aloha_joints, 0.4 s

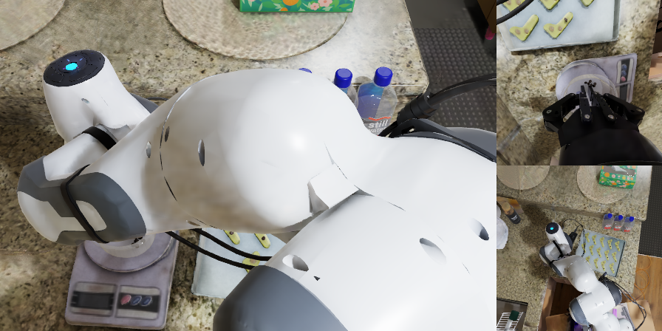R joints 14 19 4 -116 -4 134 -35, 563 172 52, -1 -4 -100, -82 57 -2, 13. Camera 90 180 812, 55 -24 -80, -37 -93 2
[0.240, 0.325, 0.065, -2.033, -0.068, 2.333, -0.603, 0.14]

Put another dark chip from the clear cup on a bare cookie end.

[0.231, 0.313, 0.060, -2.064, -0.067, 2.352, -0.616, 0.14]
